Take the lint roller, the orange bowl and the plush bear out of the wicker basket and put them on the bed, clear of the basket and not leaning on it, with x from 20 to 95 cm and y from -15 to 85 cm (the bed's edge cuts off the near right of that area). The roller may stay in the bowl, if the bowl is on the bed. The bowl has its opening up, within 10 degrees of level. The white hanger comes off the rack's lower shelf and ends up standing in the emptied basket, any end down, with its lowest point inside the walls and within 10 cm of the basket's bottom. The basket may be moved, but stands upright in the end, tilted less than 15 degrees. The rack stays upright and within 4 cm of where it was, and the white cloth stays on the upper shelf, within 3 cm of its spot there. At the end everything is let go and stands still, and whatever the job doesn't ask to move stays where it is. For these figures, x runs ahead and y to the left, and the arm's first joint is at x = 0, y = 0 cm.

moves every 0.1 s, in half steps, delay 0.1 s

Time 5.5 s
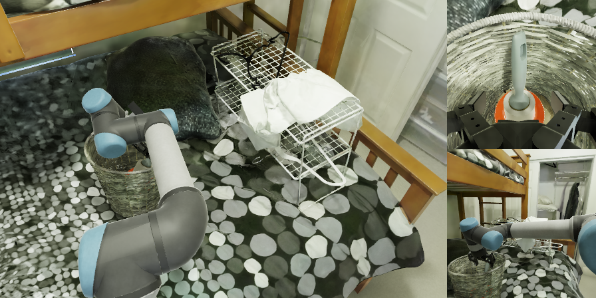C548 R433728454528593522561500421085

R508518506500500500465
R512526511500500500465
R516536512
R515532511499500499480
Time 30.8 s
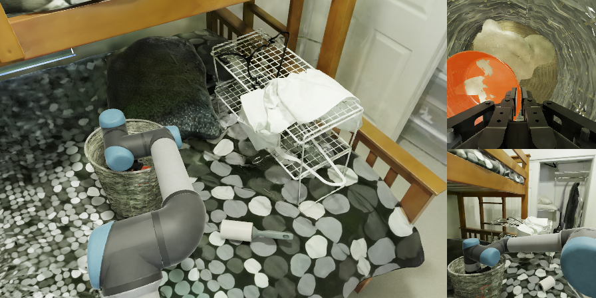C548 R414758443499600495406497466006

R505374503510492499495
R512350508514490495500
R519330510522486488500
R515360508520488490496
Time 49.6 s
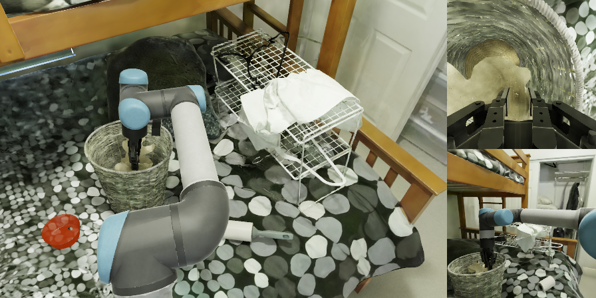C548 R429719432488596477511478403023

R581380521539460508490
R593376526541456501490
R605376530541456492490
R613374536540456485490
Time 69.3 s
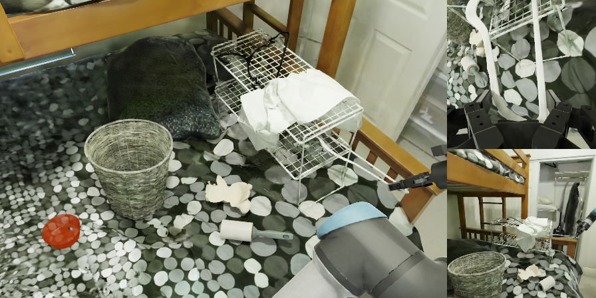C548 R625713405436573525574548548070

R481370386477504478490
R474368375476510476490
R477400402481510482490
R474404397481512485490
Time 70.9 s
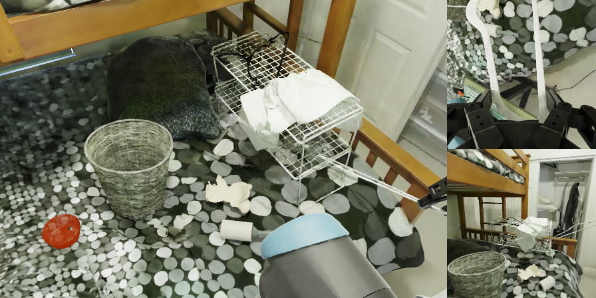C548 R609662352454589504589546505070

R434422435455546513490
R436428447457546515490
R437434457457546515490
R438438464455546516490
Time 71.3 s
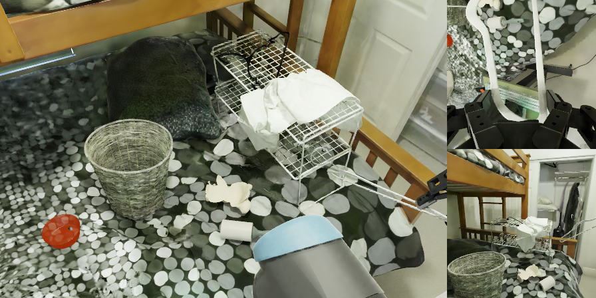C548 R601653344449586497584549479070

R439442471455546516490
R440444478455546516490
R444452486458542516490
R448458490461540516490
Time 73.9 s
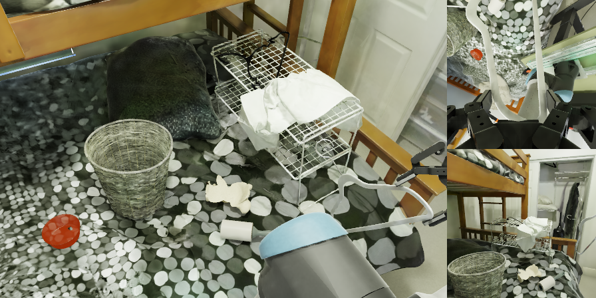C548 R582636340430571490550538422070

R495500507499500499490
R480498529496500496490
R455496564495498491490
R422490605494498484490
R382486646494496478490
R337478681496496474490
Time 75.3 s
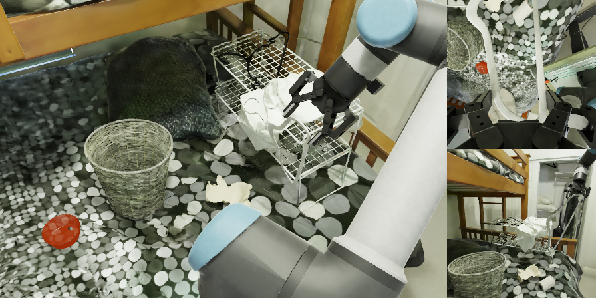C548 R534631382446583486558525422070

R255454574509498492490
R309464553506498495490
R248452549507498496490
R306460532506498497490
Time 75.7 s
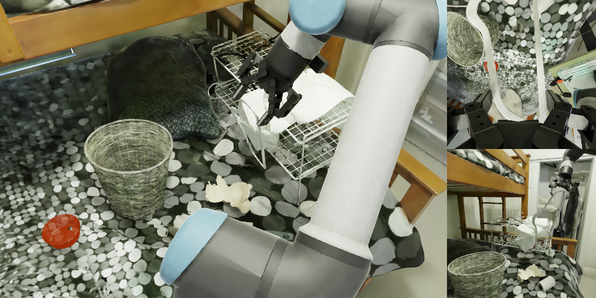C548 R508626392449585487560525424070

R250448520507498499490
R211438501510496502490
R259448495507496502490
R236442476507496505490
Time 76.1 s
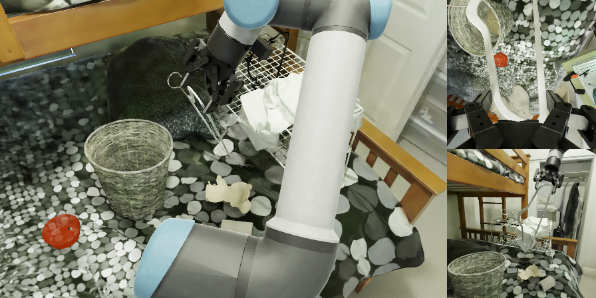C548 R479621395450586489561526425070

R239440457507494507490
R298452461505496506490
R304452450504496507490
R331456450504496507490
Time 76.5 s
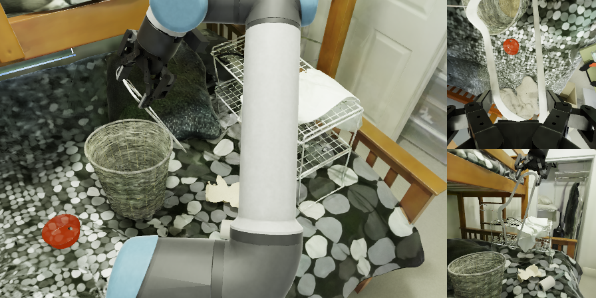C548 R450615391448585490561529427070

R365462454503496506490
R406472467
R443480478
R469488490
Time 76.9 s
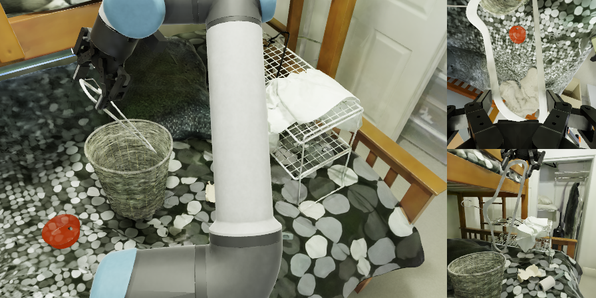C548 R433611386446584489562530428070

R486492496
R494494500
R497494500
R500494500
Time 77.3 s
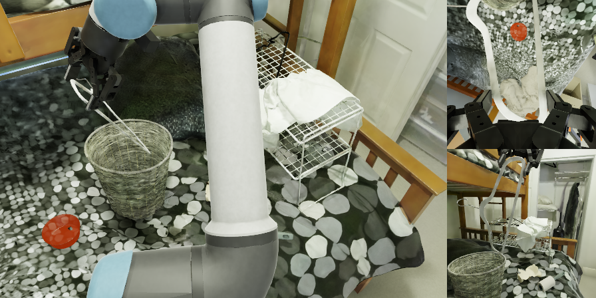C548 R430610385446583489562531428070

R500496500
hold
hold
hold
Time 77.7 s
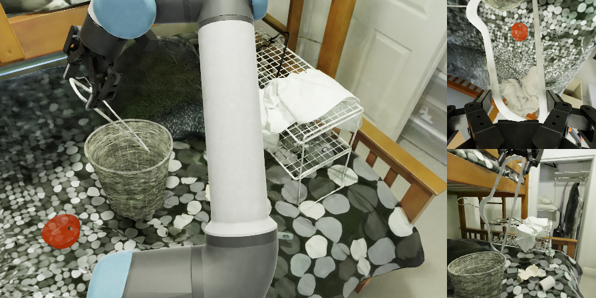C548 R430610385446583490562531428070

hold
R501506507
R497524527498502504490
R493552555498504507490
R491588586498508513490
R488626613496510517490
R489662631495512521490
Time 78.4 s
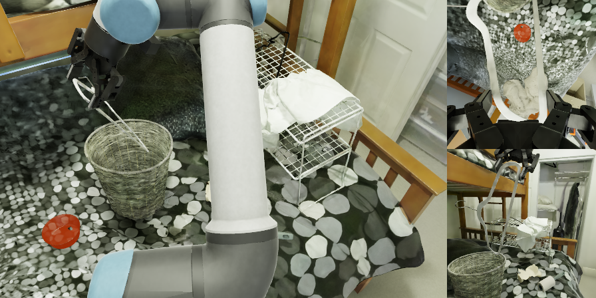C548 R429615391443582490560533427070

R491692634494514524490
R494718629494514527490
R496676595496512520490
R500688581495512521490
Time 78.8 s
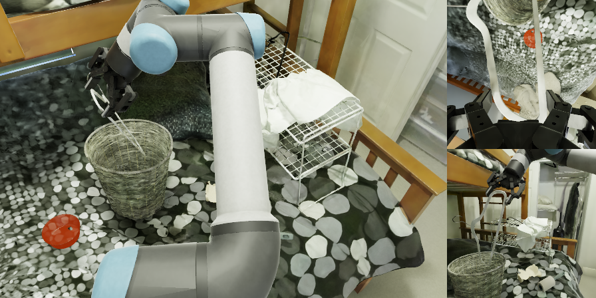C548 R427636407435576492553537424070

R504696564495512521490
R506708551496512522490
R508710536496512522490
R509696519495512521490
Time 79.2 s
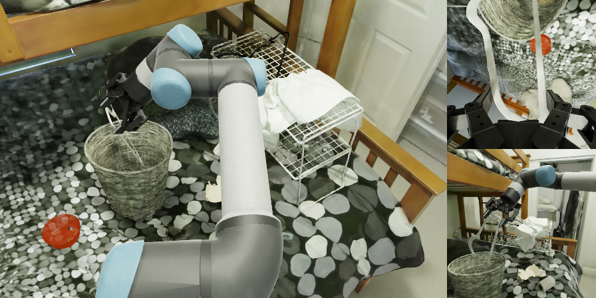C548 R427658415429570494546540421070

R508666506495510518490
R507626499496508514490
R506582495497506508490
R504550496498504504490
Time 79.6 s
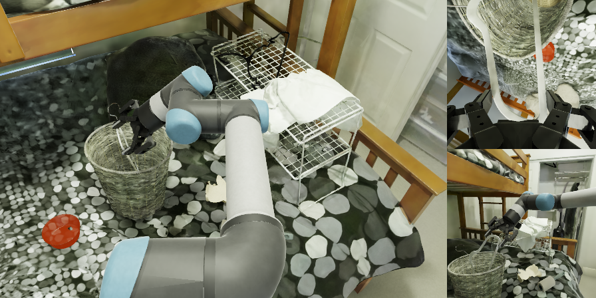C548 R428678417423564496539543419070

R504528496
R503516497
R504510499
R504506499
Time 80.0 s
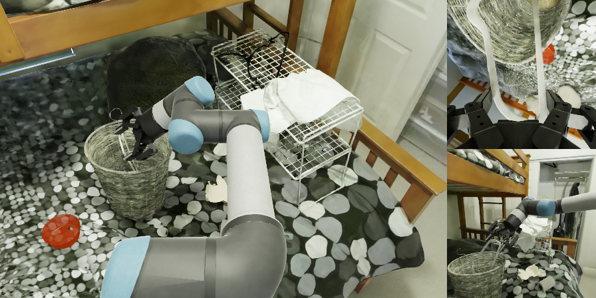C548 R428682417422563497538543418070

R503504500
hold
hold
hold
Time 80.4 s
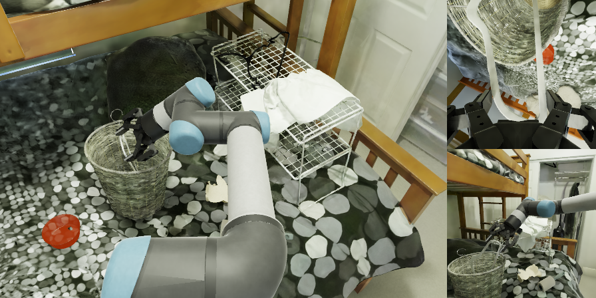C548 R428683417422563497538543418070

R500508500
R499514499499498501490
R499518499
R499518499
R500516500499500501515
R500512500500500500515
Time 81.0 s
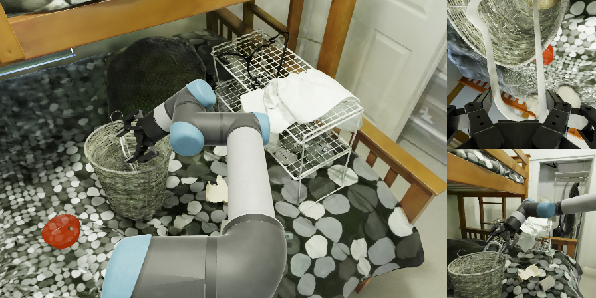C548 R428685417422563497538542418070

R500508500500500500515
R500506500500500500515
R514492501500500500512
R527480500
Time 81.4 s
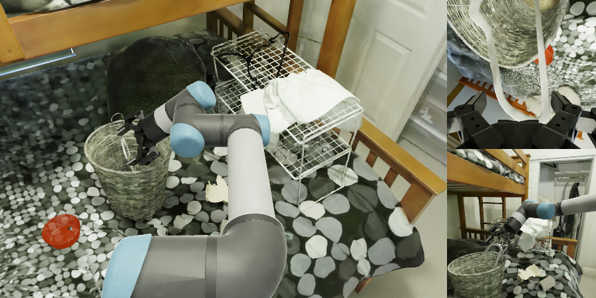C548 R428686417422562497538542418084

R544462501
R558444499
R571418495
R583398490
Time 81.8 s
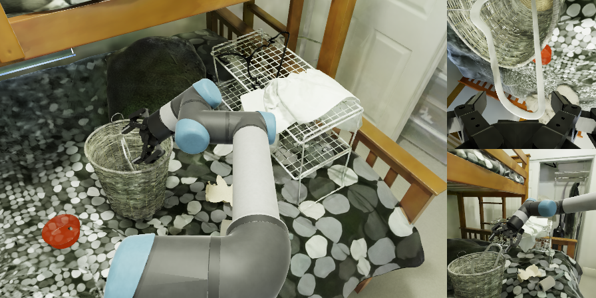C548 R433683417422562496537542417084

R580384485
R578376479
R562386476
R547398474
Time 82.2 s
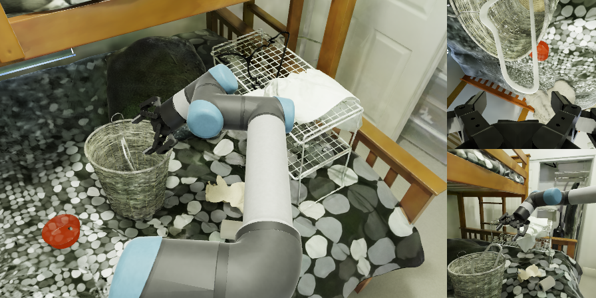C548 R442671415422562496537542417084

R529424482
R516448485
R509466492
R503478495
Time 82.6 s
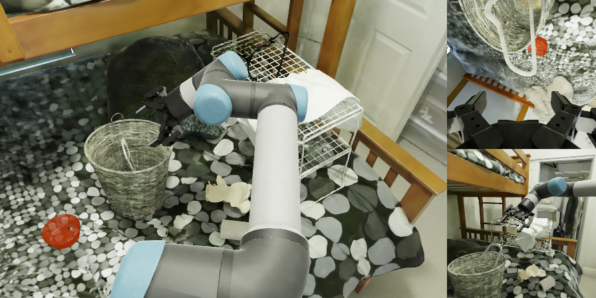C548 R447663413422562496537542417084

R502484496
R500488497
R501490499
R501492499
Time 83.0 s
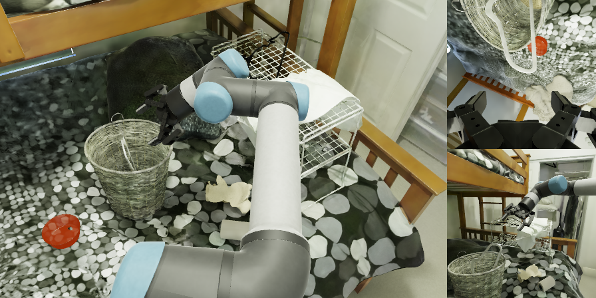C548 R447661413422562496537542417084

R500496500
hold
hold
hold
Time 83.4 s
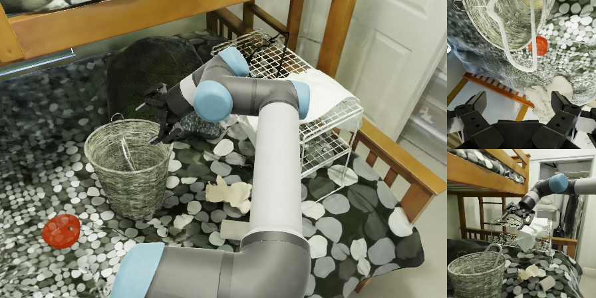C548 R447660412422563497538542418084

hold
hold
hold
hold
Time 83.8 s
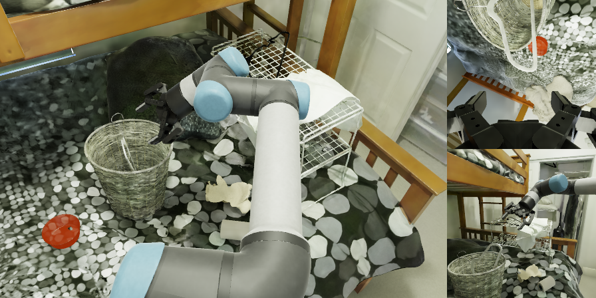C548 R447660413422563497538543418084

hold
hold
hold
hold
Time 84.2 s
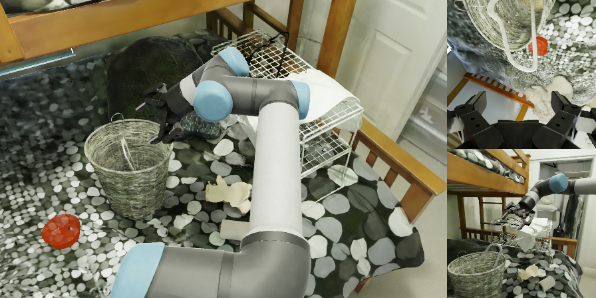C548 R447660413422563497538543418084

hold
hold
hold
hold
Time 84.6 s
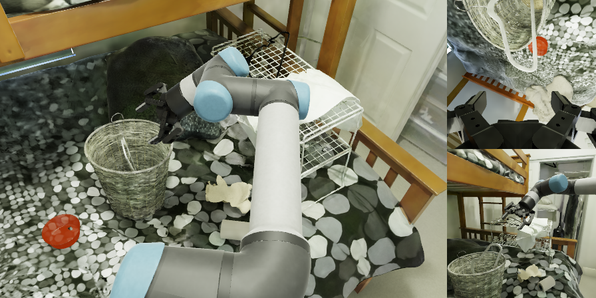C548 R447660413422563497538543418084

done
